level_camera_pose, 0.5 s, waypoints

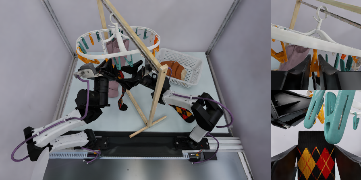R -81 575 436, -84 -52 14, 10 9 99, 74. L -130 490 439, 0 -37 93, 91 -38 -15, 16. Camera 967, -1 86 51, 100 2 0
R480644359416448514510509599074 L467623360500463593591462485016

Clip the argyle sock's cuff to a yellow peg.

R480642358416448516514507599033 L467623360501463593591462484000
